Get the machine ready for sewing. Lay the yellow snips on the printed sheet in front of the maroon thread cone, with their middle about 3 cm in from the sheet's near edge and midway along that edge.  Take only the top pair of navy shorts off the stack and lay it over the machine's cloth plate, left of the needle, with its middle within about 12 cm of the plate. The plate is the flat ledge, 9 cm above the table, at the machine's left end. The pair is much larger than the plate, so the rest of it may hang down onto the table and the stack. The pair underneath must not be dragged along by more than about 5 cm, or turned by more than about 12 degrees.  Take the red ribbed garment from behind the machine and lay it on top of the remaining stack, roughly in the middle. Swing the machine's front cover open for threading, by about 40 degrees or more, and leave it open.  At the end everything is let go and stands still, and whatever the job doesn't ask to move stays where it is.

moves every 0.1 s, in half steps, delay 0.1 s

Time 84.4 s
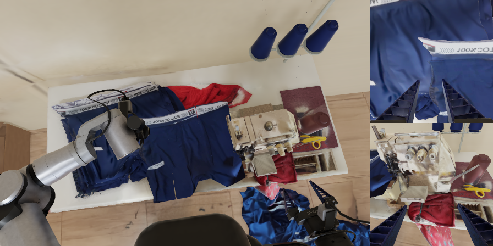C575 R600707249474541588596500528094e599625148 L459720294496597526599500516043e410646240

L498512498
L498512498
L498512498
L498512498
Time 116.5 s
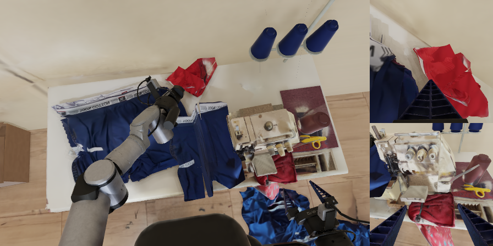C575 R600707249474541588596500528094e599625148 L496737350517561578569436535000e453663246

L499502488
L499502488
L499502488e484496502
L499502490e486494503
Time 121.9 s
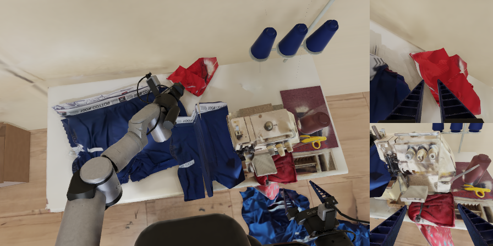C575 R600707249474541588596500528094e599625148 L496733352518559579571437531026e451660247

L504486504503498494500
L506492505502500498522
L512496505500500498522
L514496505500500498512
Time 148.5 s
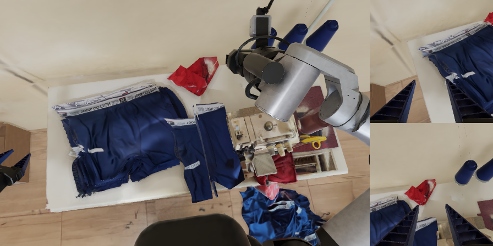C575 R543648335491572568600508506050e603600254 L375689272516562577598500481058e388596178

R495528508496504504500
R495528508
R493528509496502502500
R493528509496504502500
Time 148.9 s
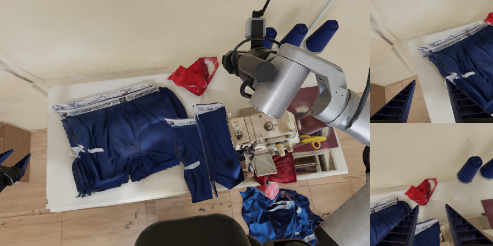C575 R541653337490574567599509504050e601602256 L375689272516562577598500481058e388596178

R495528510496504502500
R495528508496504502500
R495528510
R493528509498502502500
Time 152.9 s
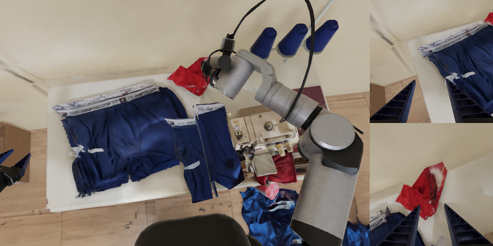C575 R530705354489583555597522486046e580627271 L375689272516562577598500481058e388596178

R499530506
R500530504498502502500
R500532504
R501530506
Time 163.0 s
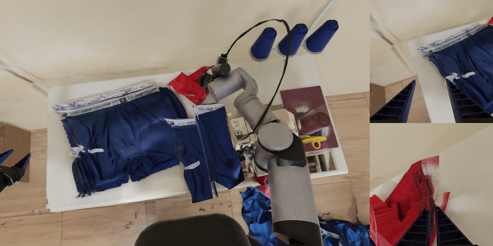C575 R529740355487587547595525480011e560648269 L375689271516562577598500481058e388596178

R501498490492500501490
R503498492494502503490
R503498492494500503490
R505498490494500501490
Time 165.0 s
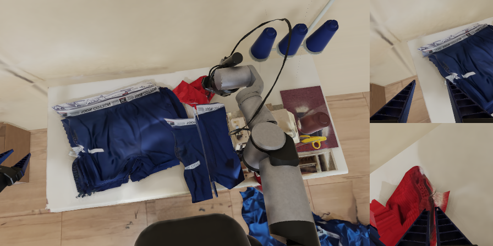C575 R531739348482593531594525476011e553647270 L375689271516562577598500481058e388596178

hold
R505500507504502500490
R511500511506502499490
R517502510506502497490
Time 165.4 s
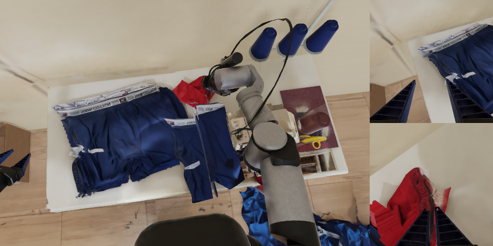C575 R531739349483593533593526476011e555647270 L375689271516562577598500481058e388596178

R515504508506500499490
R508504503504500500520
R506502499502500500520
R500502498500500500515
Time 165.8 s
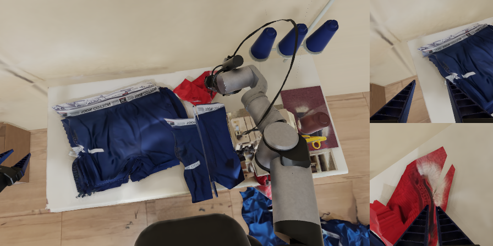C575 R533739350483592536593526476021e561647270 L375689271516562577598500481058e388596178

hold
hold
hold
hold
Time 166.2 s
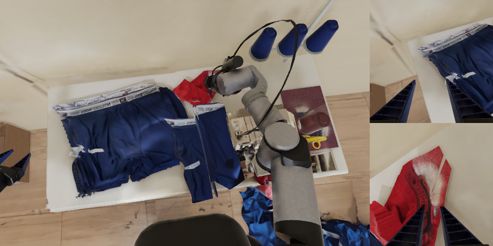C575 R534740350484592536593526476029e563647270 L375689271516562577598500481058e388596178

R502472502
R502444502
R504428502502496498500
R500426496504494498500
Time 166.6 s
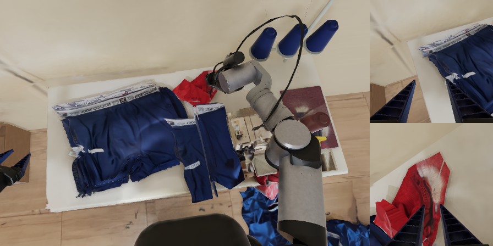C575 R534732350484592536593526475029e569643270 L375689271516562577598500481058e388596178

R509414489509490495500
R516404483513484491500
R518396478517478490500
R521392474519476490500
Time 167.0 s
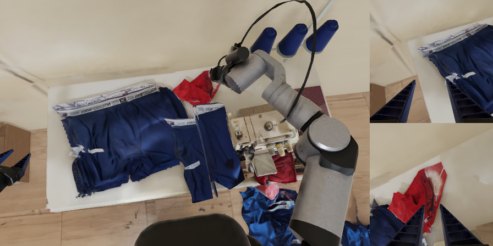C575 R538713348485590542596523485029e584631269 L375689271516562577598500481058e388596178

R525392468519474490500
R525394466521472490500
R528400463523470492508
R528406457523470492508
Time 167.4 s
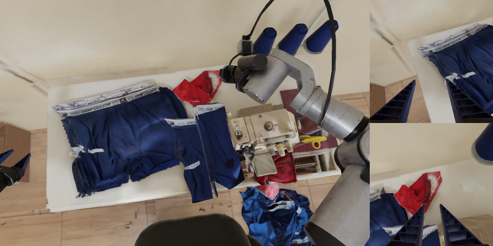C575 R544691342482584552598517506031e600618261 L375689271516562577598500481058e388596178

R531412455523470492511
R528414457525470494507
R531418455523470494510
R533422453523470494507
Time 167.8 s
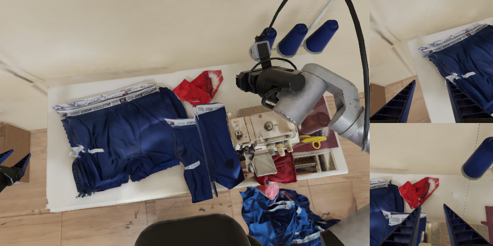C575 R551672333474575561595508530044e613608247 L375689271516562577598500481058e388596178

R519454474512484497500
R505490492
hold
hold
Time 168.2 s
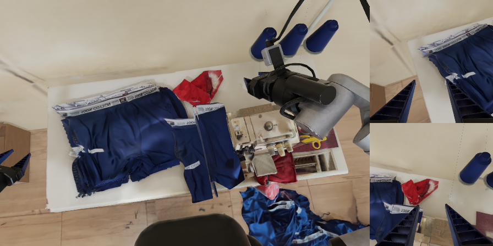C575 R554664328469571564592504540049e618604237 L375689271516562577598500481058e388596179

hold
L501500506e498502502
L502504520502498500500e495510508
L506508543504494498500e490520517
L514512562505492494500e485528527
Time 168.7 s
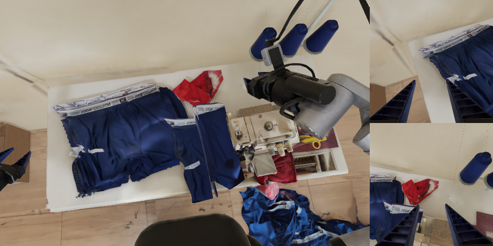C575 R554664328469571563591504540049e618604237 L375689274514561578598500482058e388598180

L522512581505490492500e484536537
L529510595503488490500e484540545
L542508607503486488500e487544555
L551504615505484488500e490548563
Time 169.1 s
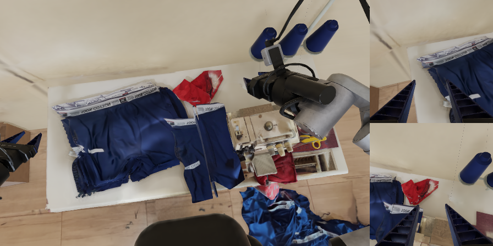C575 R554664328469571563591504540049e618604237 L379693291511559580599494491058e385605188

L569502619503484486500e495550572
L583498619502484484500e502548581
L597494614500484482500e512546586
L610490607498486482500e520542588
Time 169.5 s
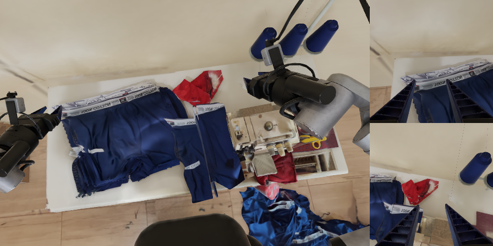C575 R554664328469571563591504540049e618604237 L393694315506558581599484504058e384615203

L623486596496486482500e529538591
L633480581492486481500e539530592
L642478566490488483500e548524589
L646474550490490483500e554520586
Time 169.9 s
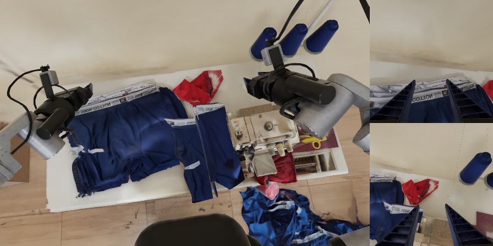C575 R554664328469571563591504540049e618604237 L419693333505562578594471517058e391623222

L648476532487494485500e559514578
L641476518485494488500e563508572
L634474503485496490500e564504565
L623474492487498493500e561500554
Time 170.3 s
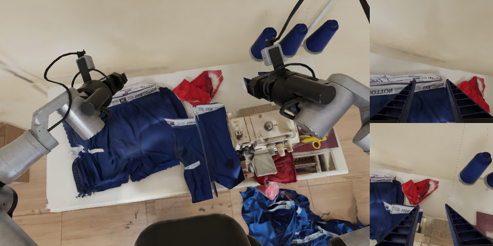C575 R554664328469571563591504540049e618604237 L449689338507570571590465526058e403626238

L606478484486498497500e558498546
L590482481488500499500e553498537
L572484481490500497500e542496526
L552488485492500497500e530496519
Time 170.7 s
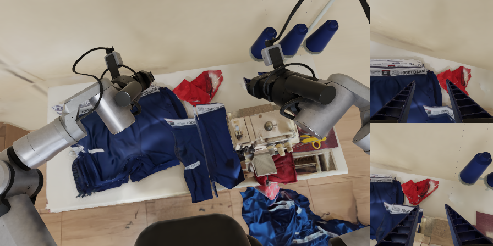C575 R554664328469571563591504540049e618604237 L469685334508576564589465531058e414626247

L531490491e519498512
L512496497e510500505
L504498498
L504498500
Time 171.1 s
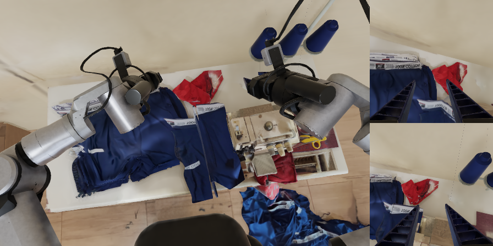C575 R554664328469571563591504540049e618604237 L475684333508578562588466532058e418626249

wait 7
L520522504498498498500
L539544510497496494500
L547558509497498492495
L541558510497496492495
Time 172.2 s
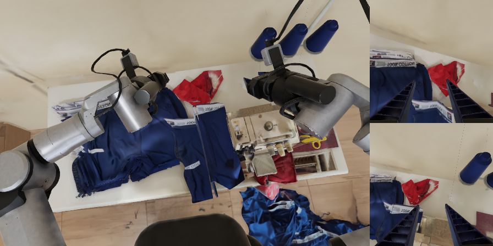C575 R554664328469571563591504540049e618604237 L481689334510578562587463533057e422629251

L541558508497496492500
L541558510497498492494
L541560510497498492494
L539560510497496494500
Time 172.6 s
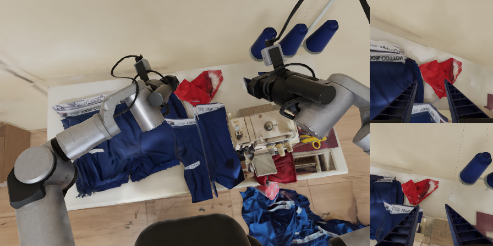C575 R554664328469571563591504540049e618604237 L490700337514578561583458535050e430636253

L536562505496498496500
L532564505
L527562507498498498500
L518542504
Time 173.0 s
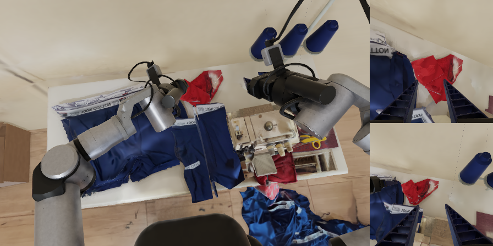C575 R554664328469571563591504540049e618604237 L499712338516579560581455537048e438642254

L508534503
L510534503
L512536499
L508528501
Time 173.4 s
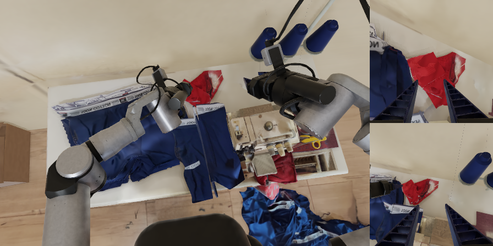C575 R554664328469571563591504540049e618604237 L502719339516579559581455538048e444646254

L504522500
L504518498
L504516498
L504516500
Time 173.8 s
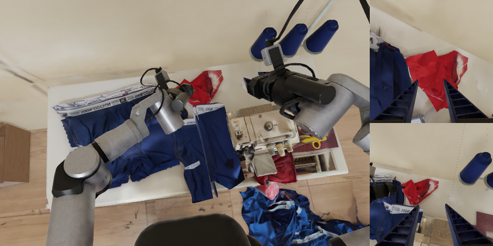C575 R554664328469571563591504540049e618604237 L504723339516579559581455538048e447648253

L502514500
L500512498
L502512498
L504512498
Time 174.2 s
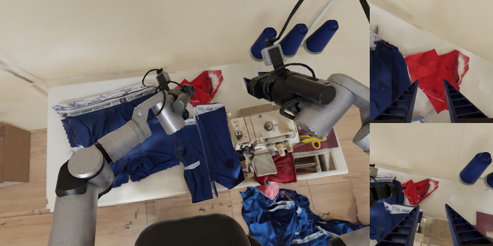C575 R554664328469571563591504540049e618604237 L504725339516579559581455538048e449649253

L500508500
L498504500
hold
hold
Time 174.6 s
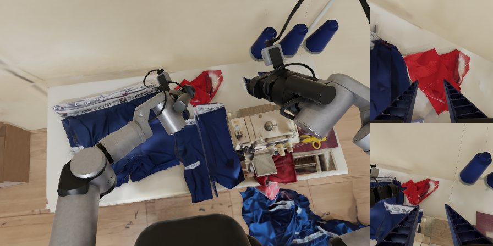C575 R554664328469571563591504540049e618604237 L505726339516579559581455538048e450649253

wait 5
L500504500
L502508500
L502510498
L502510500
L500510502
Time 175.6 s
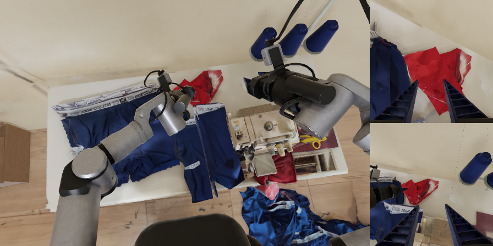C575 R554664328469571563591504540049e618604237 L505727339516579559581455538048e450650252

L500510502
L500510500
L500510500500500500495
L500510500500500500495
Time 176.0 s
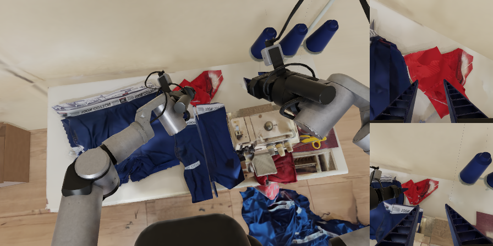C575 R554664328469571563591504540049e618604237 L505729340516579559581455538047e452651252

L500510500
L500510500
L500510500
L500510500
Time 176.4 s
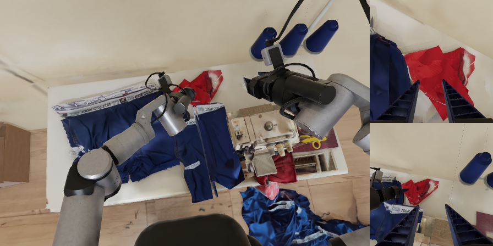C575 R554664328469571563591504540049e618604237 L505731340516579559581455538043e453652252

L500510500
L498510500
L498510502500500500493
L500510502500500500493e508494503
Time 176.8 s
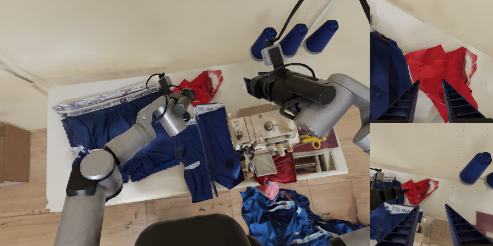C575 R554664328469571563591504540049e618604237 L505733340517579559581455537042e454653251

L500510500e508494503
L498504502
L500506500
L502510500
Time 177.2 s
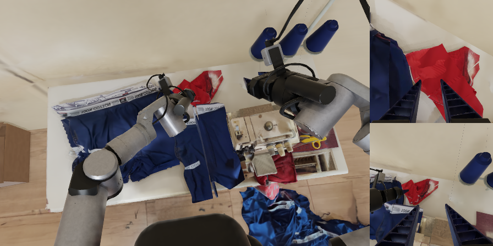C575 R554664328469571563591504540049e618604237 L505735340517579559581455537037e455652251

L500510500
L498510498500500500495
L500512498500500500495
L500510498
